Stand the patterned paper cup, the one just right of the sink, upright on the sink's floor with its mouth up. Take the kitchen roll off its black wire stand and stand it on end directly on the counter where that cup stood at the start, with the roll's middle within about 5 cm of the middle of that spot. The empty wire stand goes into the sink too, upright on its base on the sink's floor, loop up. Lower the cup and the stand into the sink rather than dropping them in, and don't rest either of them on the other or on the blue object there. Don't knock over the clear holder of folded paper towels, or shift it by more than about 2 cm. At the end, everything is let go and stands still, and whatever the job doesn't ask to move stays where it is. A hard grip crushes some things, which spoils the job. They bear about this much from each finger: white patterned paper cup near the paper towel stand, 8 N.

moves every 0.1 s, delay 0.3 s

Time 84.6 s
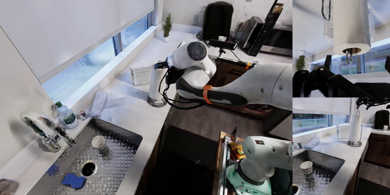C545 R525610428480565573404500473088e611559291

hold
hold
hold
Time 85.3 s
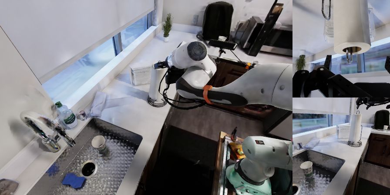C545 R525610429480564574404500473088e611559291

R493516520
R494512515
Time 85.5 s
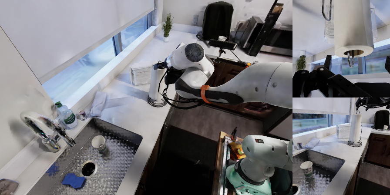C545 R525613432480565574404501474088e609559294

R494510512
R495509512
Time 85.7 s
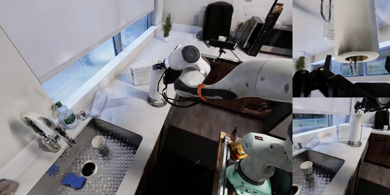C545 R524617437480565574404501474088e607559300

R496508512
R495508511
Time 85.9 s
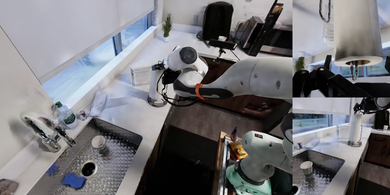C545 R523620440480564574404501474088e605559303

R495509511
R496508511
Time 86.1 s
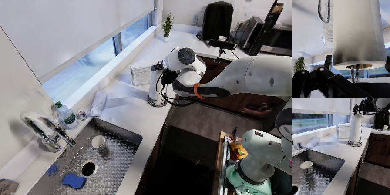C545 R522622442480564574404501474088e604559306

R497505507500499501472
R497501502500499501472
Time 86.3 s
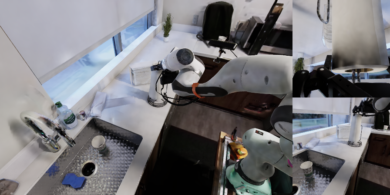C545 R521624445480564574404501474088e603560308

R498500499500500500476
R499501499499500500481
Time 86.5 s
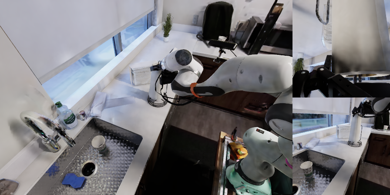C545 R521626447480564574404501474086e602560310

R499501499499500500481
R499501499499500500481
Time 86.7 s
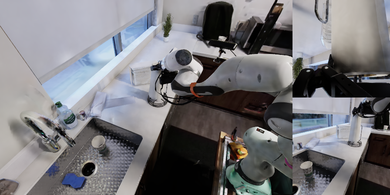C545 R521625447480564574404500473079e601560311

R499492500
R500482500
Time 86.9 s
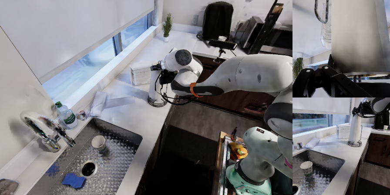C545 R520625447480564574404500473079e601560311

R500465500
R501456500
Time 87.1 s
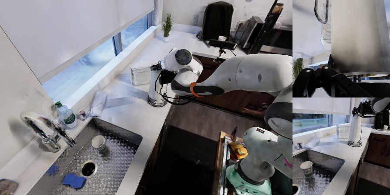C545 R520625447480564574404500473079e602560311

R500446499
R500441500
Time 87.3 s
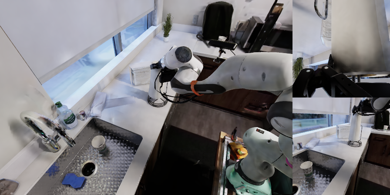C545 R520621447480564574404500473079e604559311

R500438499
R501439500
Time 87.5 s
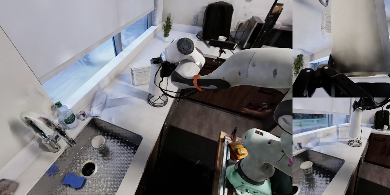C545 R520611447480564574404500473079e607558310

R501439500
R500440500
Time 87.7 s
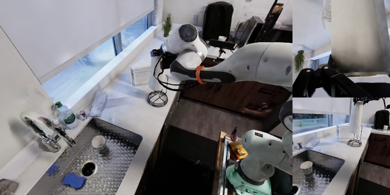C545 R520598447480564574404500474079e609558310

R500439500
R500439500
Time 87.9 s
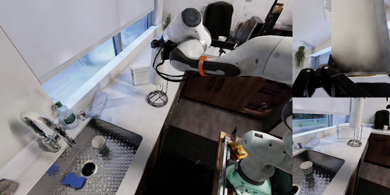C545 R520585447480564574404500474079e610557310

R500445501
R501465500
